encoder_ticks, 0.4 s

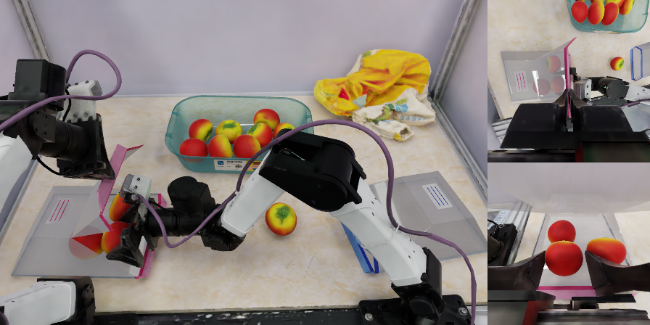R joints 67 134 70 55 -16 -3, 190 261 53, 11 98 -15, 99 -11 0, 85. L joints -5 51 60 -60 13 -6, 208 246 222, 59 -27 -76, -13 -96 24, 4. Camera -332 30 750, 72 -4 -69, -6 -100 0
2812,3571,2844,2677,1866,2012,85,1996,2628,2731,1369,2194,1976,4

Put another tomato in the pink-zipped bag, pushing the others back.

2796,3458,2723,2641,1857,2002,87,1996,2628,2731,1369,2194,1975,0
